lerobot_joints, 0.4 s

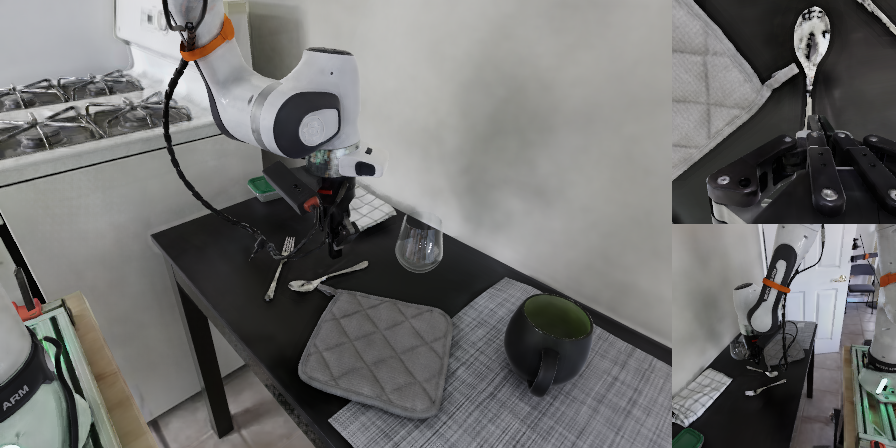R joints 0 16 3 -139 -5 156 16, 497 29 62, 2 -1 -100, 18 98 -1, 0. Camera 109 -438 507, 54 65 -54, 77 -64 0
{"j1.pos": -0.2, "j2.pos": 16.2, "j3.pos": 3.1, "j4.pos": -138.7, "j5.pos": -4.5, "j6.pos": 156.5, "j7.pos": 16.4, "grip.pos": 0}

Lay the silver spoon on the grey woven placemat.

{"j1.pos": -0.4, "j2.pos": 16.9, "j3.pos": 3.4, "j4.pos": -139.0, "j5.pos": -4.6, "j6.pos": 157.1, "j7.pos": 16.0, "grip.pos": 34}
